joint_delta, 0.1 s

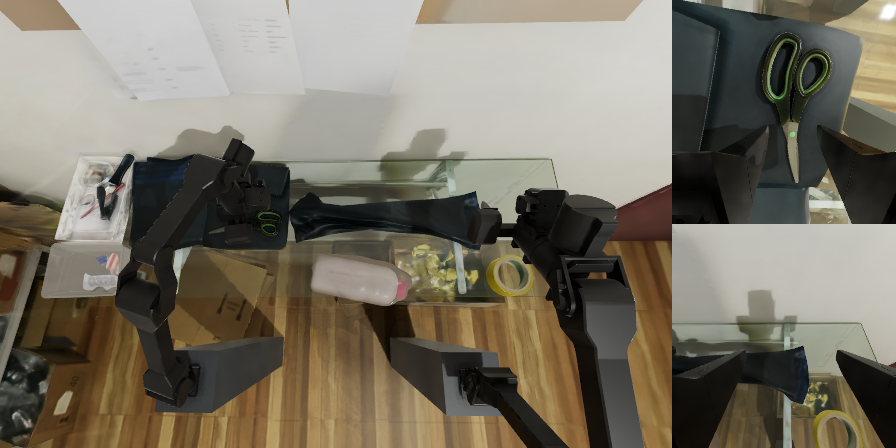R joints 0 69 74 -44 0 0, 350 -349 285, 77 1 -64, 0 -100 -1, 85. L joints -18 128 112 -76 0 64, 405 219 70, -4 0 -100, -99 -14 3, 45. Camera 135 -37 861, 30 2 -95, 0 -100 -2

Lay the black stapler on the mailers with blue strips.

L500502510492500498501
